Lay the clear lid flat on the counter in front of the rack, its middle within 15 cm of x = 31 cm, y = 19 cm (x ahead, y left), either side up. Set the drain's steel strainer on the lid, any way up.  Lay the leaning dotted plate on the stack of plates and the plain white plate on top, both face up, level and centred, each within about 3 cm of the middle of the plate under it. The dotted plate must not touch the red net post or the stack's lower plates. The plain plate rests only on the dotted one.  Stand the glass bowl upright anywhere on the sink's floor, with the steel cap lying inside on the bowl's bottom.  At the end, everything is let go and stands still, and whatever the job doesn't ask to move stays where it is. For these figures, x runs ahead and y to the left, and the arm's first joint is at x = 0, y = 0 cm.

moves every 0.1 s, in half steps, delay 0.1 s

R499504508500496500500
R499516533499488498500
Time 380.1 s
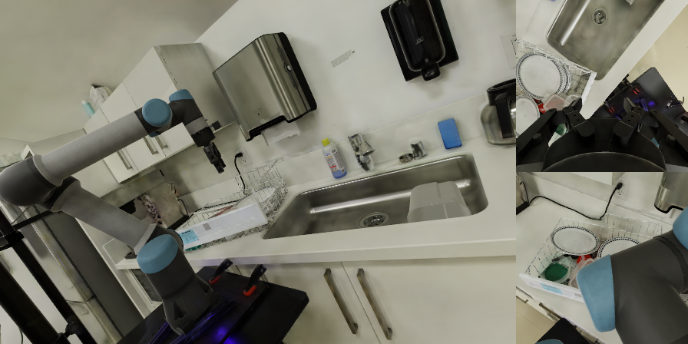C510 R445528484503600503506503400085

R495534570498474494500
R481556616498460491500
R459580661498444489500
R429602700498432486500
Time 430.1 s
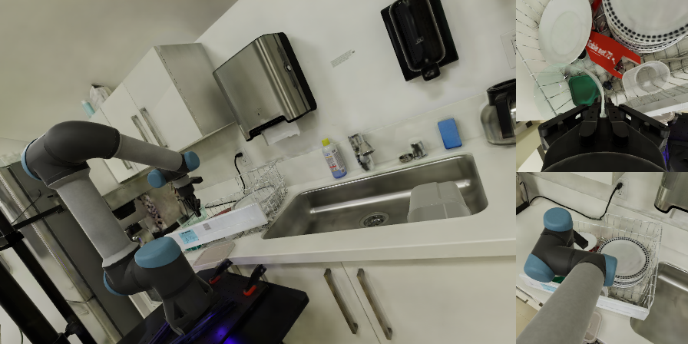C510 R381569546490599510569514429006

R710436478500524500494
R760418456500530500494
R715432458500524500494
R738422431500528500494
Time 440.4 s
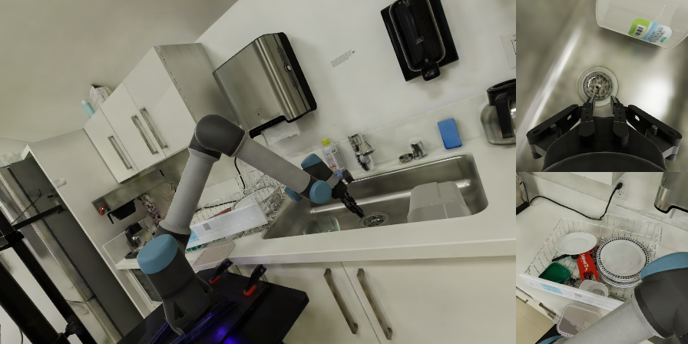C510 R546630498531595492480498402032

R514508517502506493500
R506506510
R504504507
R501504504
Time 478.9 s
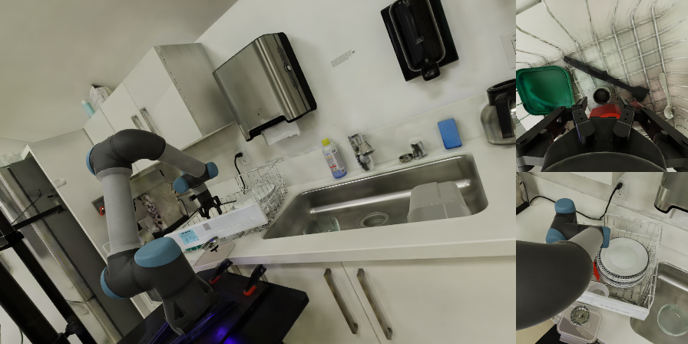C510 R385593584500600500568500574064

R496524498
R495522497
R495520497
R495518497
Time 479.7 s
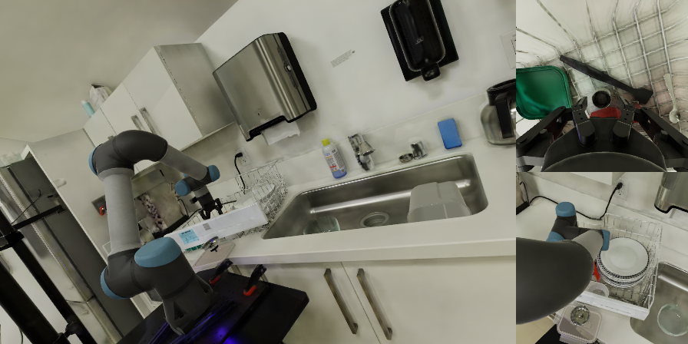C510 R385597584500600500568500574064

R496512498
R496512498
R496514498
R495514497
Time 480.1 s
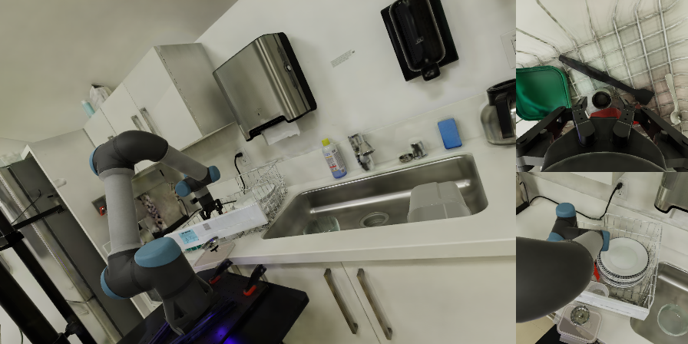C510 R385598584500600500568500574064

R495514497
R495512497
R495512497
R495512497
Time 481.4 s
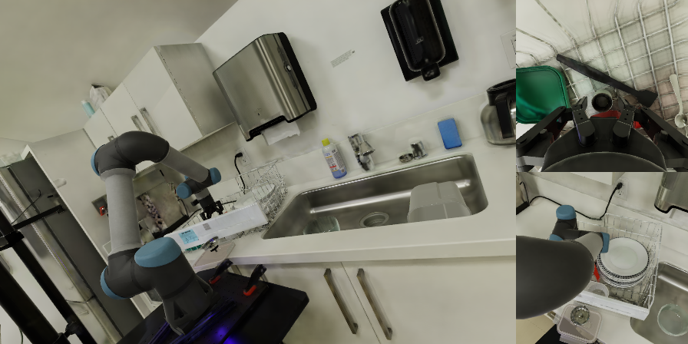C510 R384600584500600500568500574064

hold
hold
hold
hold
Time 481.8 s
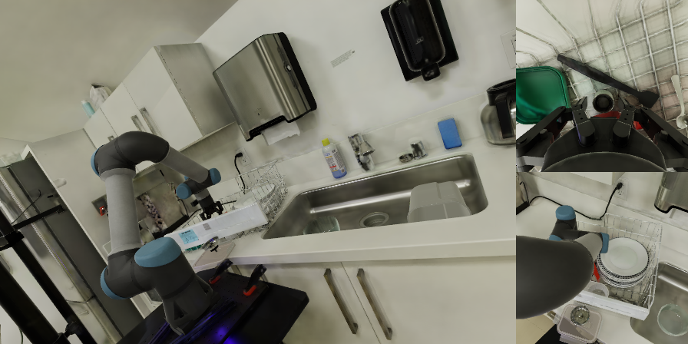C510 R384601583500600500568500574064

R501498502500500500460
R501498502500500500460
R501498502500500500460
hold
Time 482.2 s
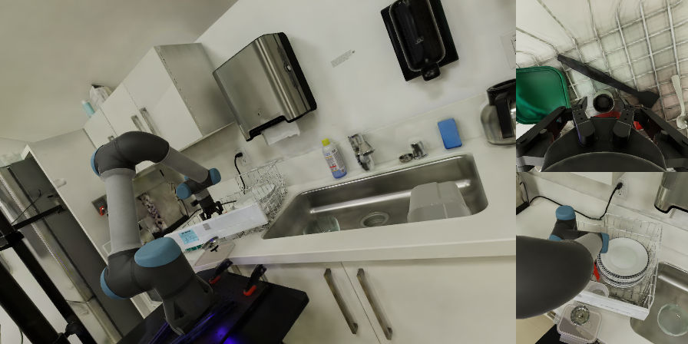C510 R384601583500600500567500574057

R501498502500500500460
R501500502500500500460
R501500502500500500460
R501500502500500500460
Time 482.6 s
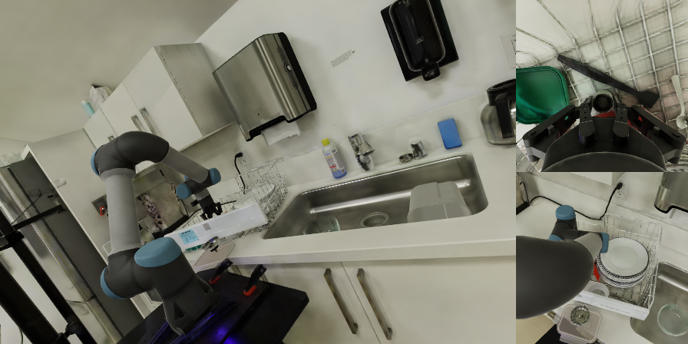C510 R384601583500600500567500574040

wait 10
R498488494500504500490
R493454480500516500490
R483410459500534500490
R473360431500552500490
R462324406500568500490
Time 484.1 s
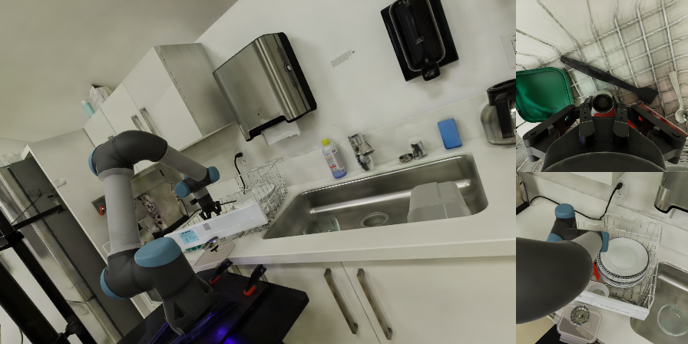C510 R383597582500600499572501570040

R455304386502578499490
R453308374502580499490
R456328377502572499490
R463368398500556500490
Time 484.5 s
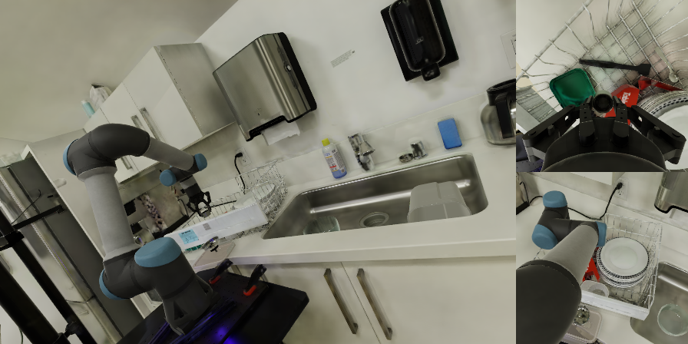C510 R379575570500600500589500545040

R473412428500538500490
R482448455500522500490
R488472474500512500490
R493486485
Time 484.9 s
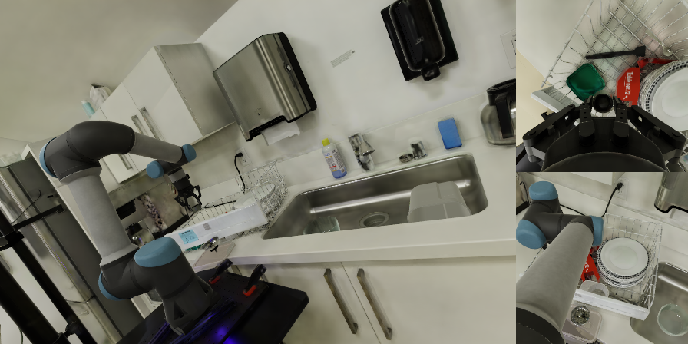C510 R376563560500600499596500527040

R493492492
R495494494
R495496497
R496498498
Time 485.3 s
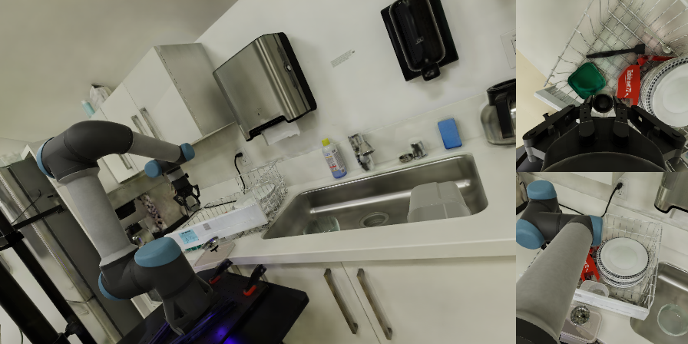C510 R375561559500600499597500526040

hold
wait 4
R514498498500502500490
R547492494500508500490
R601484482500518500490
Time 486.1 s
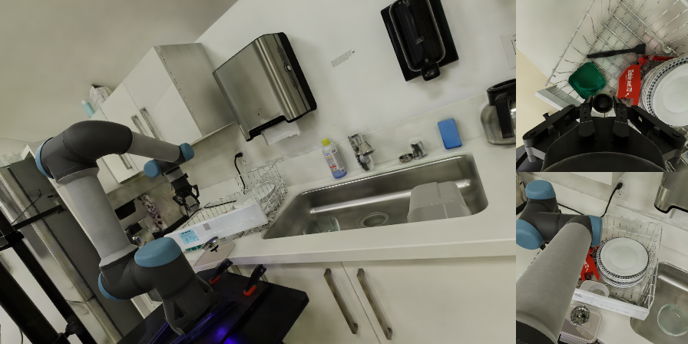C510 R375561559500600500597500526040

R661472467500530500490
R719462442500542500490
R763454414500554500490
R716462423500544500490
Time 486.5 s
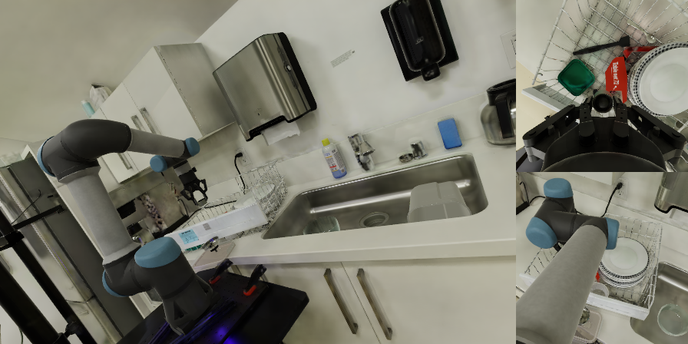C510 R388559557500600500598500518040

R732458396500550500490
R740456368500554500490
R690464387500544500490
R701462360500550500490
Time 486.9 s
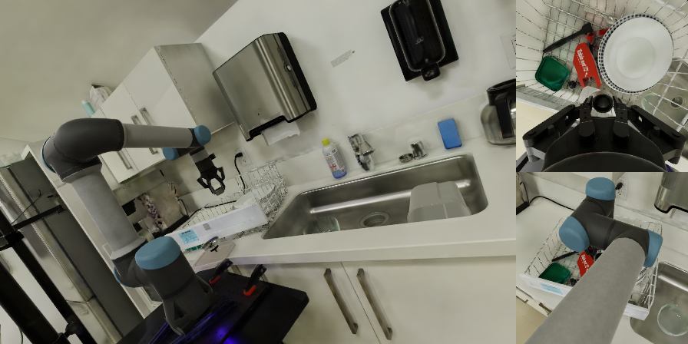C510 R420553544500600500600500495040

R699460335500554500490
R655468365500544500490
R654468345500548500490
R640470338500548500490
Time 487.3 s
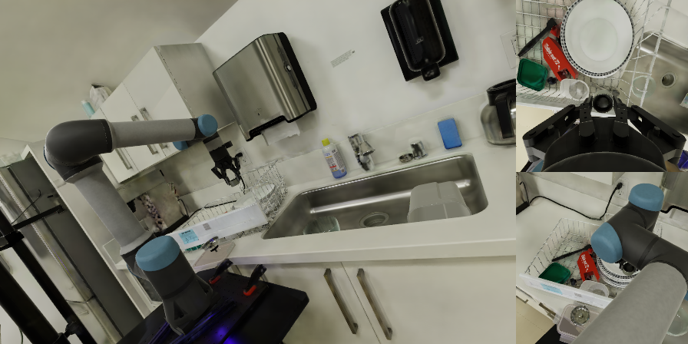C510 R443549528500600500597500475040

R629472331500548500490
R610474343500542500490
R582480374500534500490
R552486416500522500490
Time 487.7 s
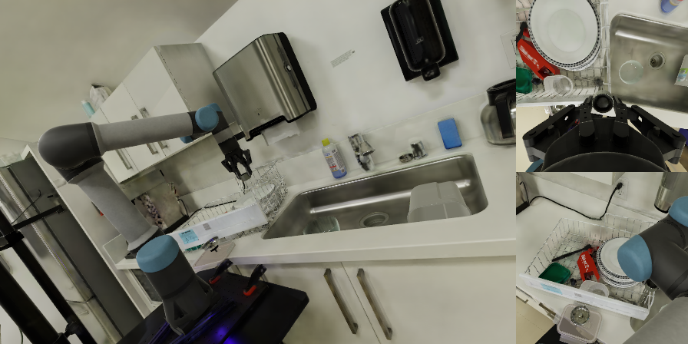C510 R457546511500600500591500459040

R530492448500514500490
R515496471500508500490
R508498485
R503500492
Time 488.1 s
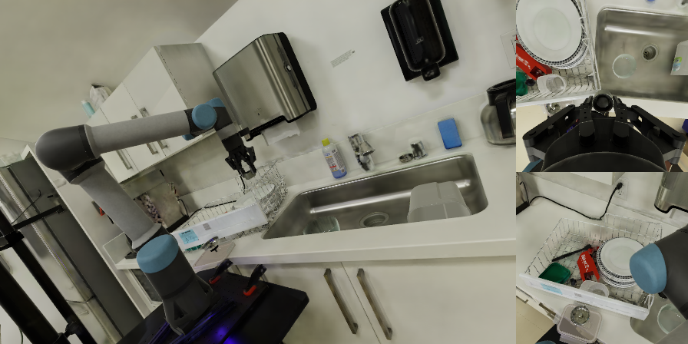C510 R463544501500600500587500451040

R502500496
hold
hold
hold
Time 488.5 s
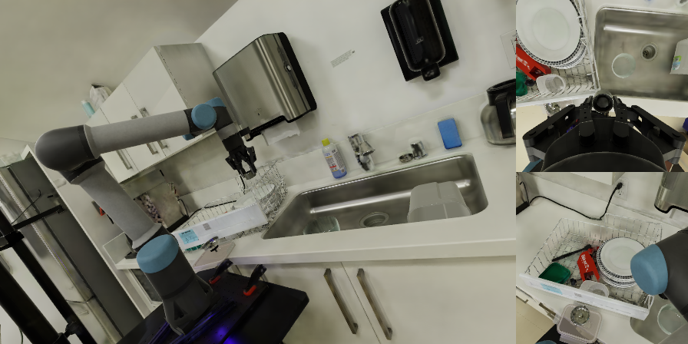C510 R464544501500600500586500450040

R510510502
R538538510500502500490
R575582520500506500490
R617636529500510500490
R651692532500514500490
R626666527500510500490
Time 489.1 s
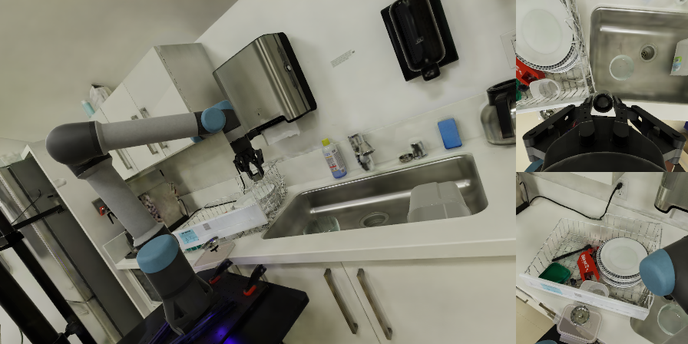C510 R469550502500600500586500448040

R633702520500512500490
R632734513500514500490
R603694507500512500490
R599724499500514500490
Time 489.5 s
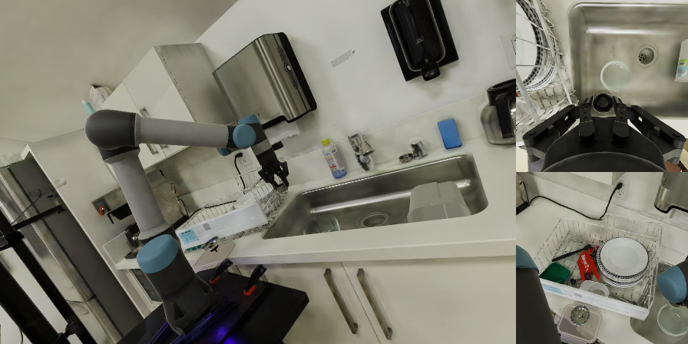C510 R488575505500600500582500443040

R587736491500514500490
R563690491500510500490
R554694486500510500490
R539676485498510501490
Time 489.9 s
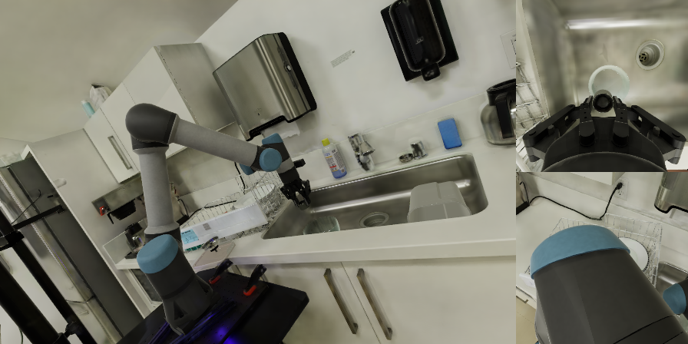C510 R499601505500600500579500439040

R528648484498508501490
R518606487498506501490
R509568492
R505538496
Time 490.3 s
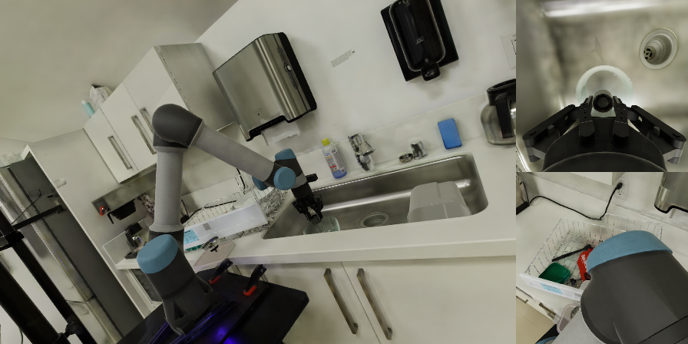C510 R503618503500600500577500436040

R502520499
R500512500
R501508502
R501506502
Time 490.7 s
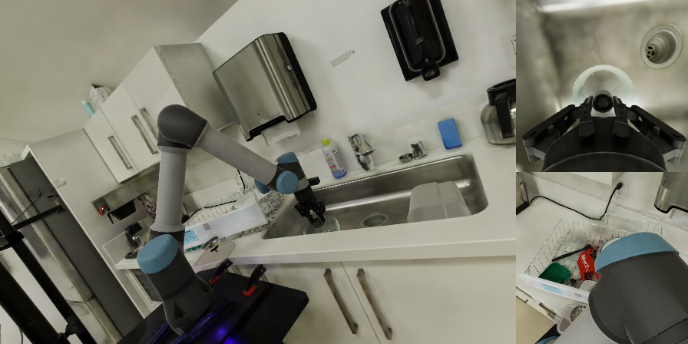C510 R503621502500600499577500436040

hold
hold
hold
hold
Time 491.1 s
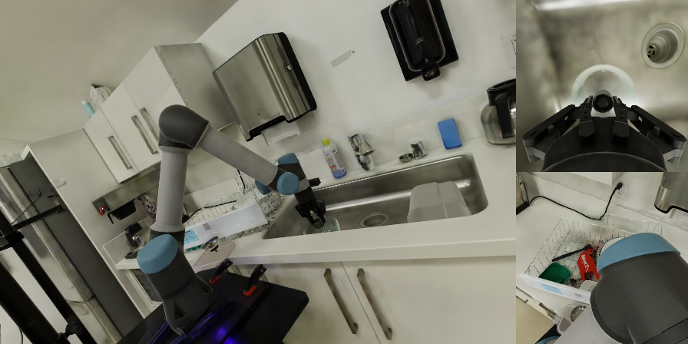C510 R503622502500600499577500436040

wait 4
R500532500
R500594500
R499626498
R499614498
R497582497
R497548497
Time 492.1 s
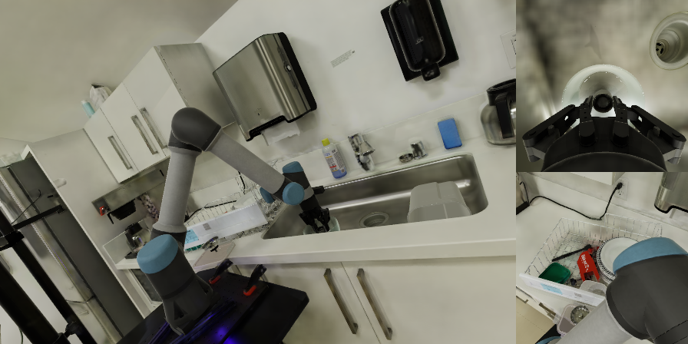C510 R503632502500600499577500436040

R499526498
R499512498
R499508498
R499504498
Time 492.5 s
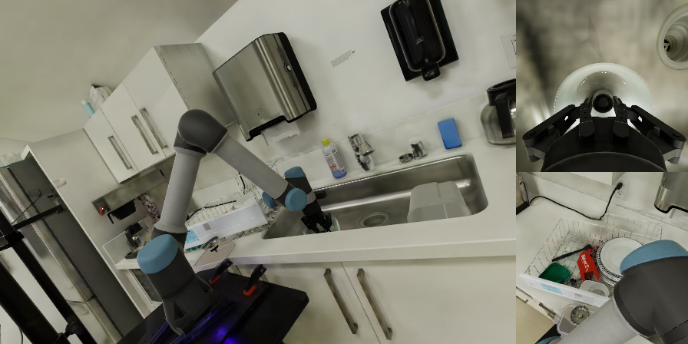C510 R503638502500600499577500436040

hold
hold
R499500498501500502514
R499500498501500502514
